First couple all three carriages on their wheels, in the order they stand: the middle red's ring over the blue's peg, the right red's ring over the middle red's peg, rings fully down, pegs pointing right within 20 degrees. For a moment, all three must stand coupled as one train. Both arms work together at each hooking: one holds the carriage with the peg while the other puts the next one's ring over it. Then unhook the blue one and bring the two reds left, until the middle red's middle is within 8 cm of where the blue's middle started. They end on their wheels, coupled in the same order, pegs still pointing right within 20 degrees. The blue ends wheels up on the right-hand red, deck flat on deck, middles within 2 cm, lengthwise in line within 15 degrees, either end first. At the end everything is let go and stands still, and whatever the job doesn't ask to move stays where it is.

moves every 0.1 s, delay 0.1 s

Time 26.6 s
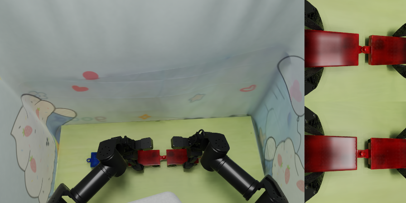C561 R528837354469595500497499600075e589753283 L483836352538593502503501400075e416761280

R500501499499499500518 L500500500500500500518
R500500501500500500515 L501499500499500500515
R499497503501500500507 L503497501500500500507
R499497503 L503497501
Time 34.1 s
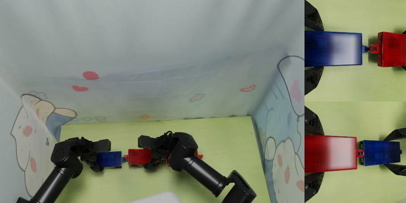C561 R481833352449586499498500600076e566759289 L433836351531595501503500400074e391752270

R500501500500500498490 L476497499
R501505500500500494490 L482487499
R500508499501499491490 L489477500
R500509499500499490490 L500467502
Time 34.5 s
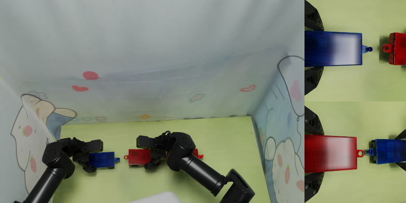C561 R482835353455589500498499600076e564758291 L425833350530595501504500400074e387750268

R501508499500500491490 L506462503
R501504501500500495518 L516468503500499492490
R500502500500500498518e499495506 L521477502498497485490
R502486500499501501515 L518485500497497486490
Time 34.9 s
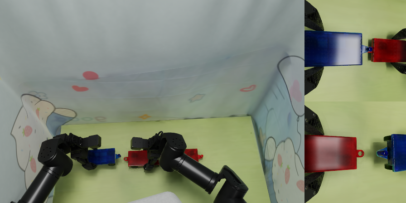C561 R481837352462592499498500600081e561757293 L429823350537593500505498400074e385748268

R504471500499501503507 L516487500498497488490
R502465502500501504500 L515487500498497489490
R502471500497503510500 L517486500498497487490
R503477498495504516500 L522483499497497484490
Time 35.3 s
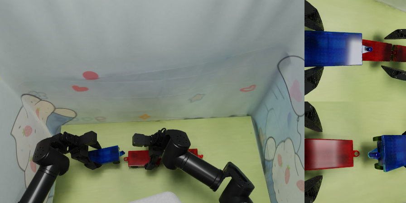C561 R481824352454589498499502600093e567755293 L437818349555583499510492401074e386750267

R509484498494506517500 L522483499496496483490
R507485497494506517500 L522483500497496483490
R506484497494506518500 L522483499497496483490
R508485498493506518500 L522483499497496483490
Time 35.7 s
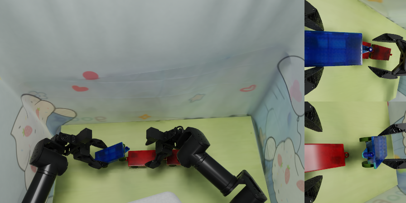C561 R482816351432573495504510599093e574758286 L447812348573568498513484402074e389753265

R508486498493506517500 L521482499497496483490
R508487497493506517500 L522482499497496483490
R508487496493506517500 L522482499497496483490
R509488497493506517500 L522482499497496483490
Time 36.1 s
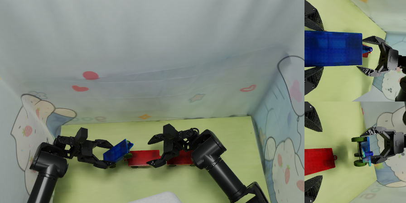C561 R484808350415552495507520598093e578762278 L456806348587549500514475404074e392757263

R508488497493506517500 L521482499497496483490
R508488497493506517500 L521482499497495483490
R507487496493505518500 L521482500497495483490
R507487497493505518500 L521483500497496483490
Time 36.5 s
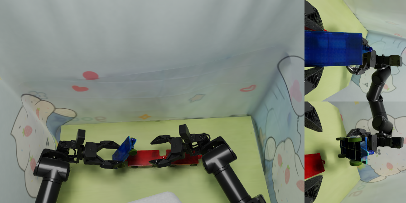C561 R486801349405531498507528596093e579765272 L463801347595530504514467407074e397762261

R506488497493505517500 L521482500497496483490
R506487496493505517500 L521482499497496483490
R506487496493505518500e487511483 L520482499498495483490
R507487497493505518500e486510483 L520482500498495483490
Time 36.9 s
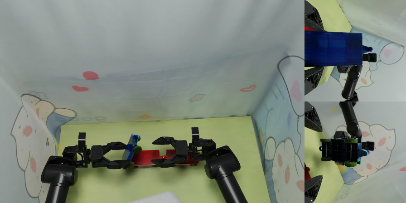C561 R488792348400501504504538592093e576769266 L474794346599504510511458410074e404767257

R506487497492506518500 L520482499497496483490
R506487497493505517500 L520481500497496483490
R506487496493505517500 L520482500497495483490
R506486497493505518500 L520482500497495483490
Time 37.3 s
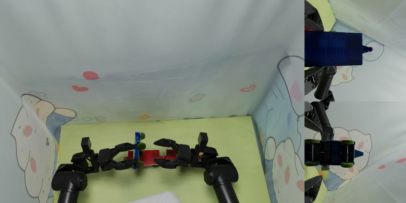C561 R490786347403479511500546589093e571772261 L481789345598484516506452412074e411771254

R503495497495503510500 L511488500499497490490
R501503498498501502500e502500498 L502494501501499496490
R501502500e505499501 L497495502
R499503498 L498495501
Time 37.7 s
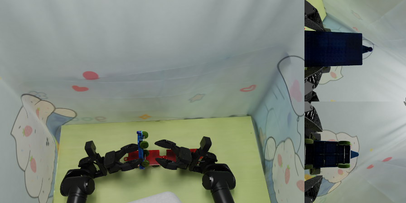C561 R492783347407468515497549587093e569774258 L485786345595474520504449414074e417774252

R499502499 L498494501
R499502499 L498494501
R500502499 L499495501
L500497501
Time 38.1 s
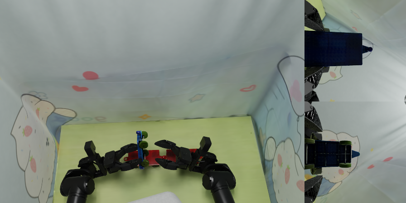C561 R492783347407468515497549587093e569773258 L485786345594473519504450414074e417774252

L500498501
hold
hold
hold
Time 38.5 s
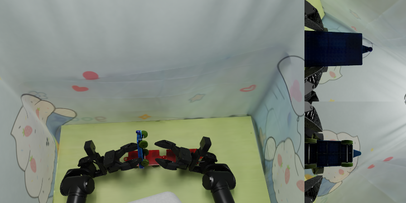C561 R492783346407468515497550587093e568774258 L485785345594473519503450413074e417774252

R486495502
R472490505
R477488503
R478488504
R472488506e496498510 Le493498501
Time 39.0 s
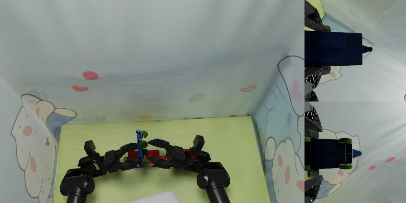C561 R484781348406468516497550586093e566774259 L485785345594473519503450413074e417774252

R477488503e501497510 Le492497501
R492495500501499500468 L500503499
R499499501500500500468
R500499501500500500473
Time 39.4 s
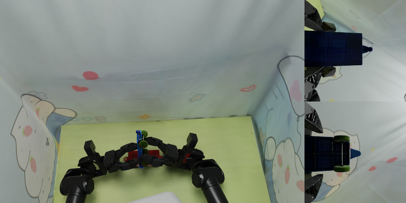C561 R477778349407468515497550587074e566773262 L485785345594473519503450413074e415773252

R500499501500500500487
R500499501500500500487
R499498501500500500487
R500498500 L500500500500500500519
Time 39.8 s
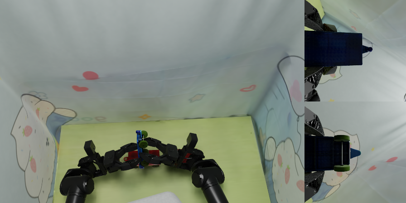C561 R477778349407468515497550586074e566773262 L485785345594473519503450413074e415773252

R500499500 L500500500500500501519
L500500500500500501517
L500500499500500500508
hold
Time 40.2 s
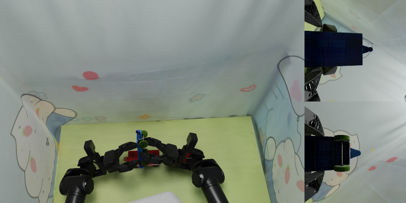C561 R477778349407468515497550587074e566773262 L485785345594473519504450413093e415773252

hold
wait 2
L486504497
L472508494
L466511495
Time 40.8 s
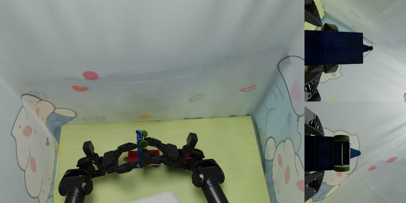C561 R477778349407468515497550587074e566773262 L482785344594473519503450413093e414773252

R506507501502498493490 L481513499501501508500
R513513502505496486490e528489513 L495515503503504514500
R518513504507496483490e533486516 L501513505505505517500
R516513503506495482490 L501513505505505517500
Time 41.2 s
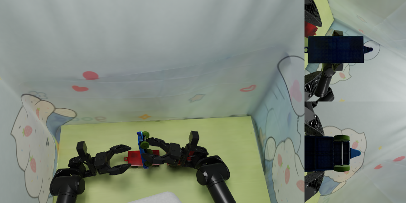C561 R482783349402483511501546589074e573770265 L476792344598488514507454411093e408770254

R515513502506495483490 L501514504504505517500
R516511503507495483490 L501514504504505517500
R516513503506495483490 L502513504505505517500
R516513503506495483490 L501513504505505517500
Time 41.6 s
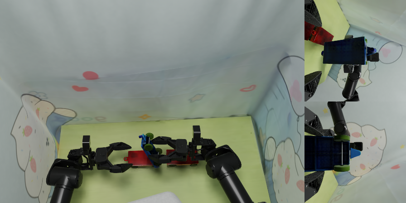C561 R489790350400508503506538592074e583764270 L476799345599512508512462408093e404767258

R516513503506495483490 L501513504505505516500
R516512504506495483490 L501513505504505516500
R516512504506496483490 L502513504504505517500
R516512504507496483490e509489509 L502513505505505517500
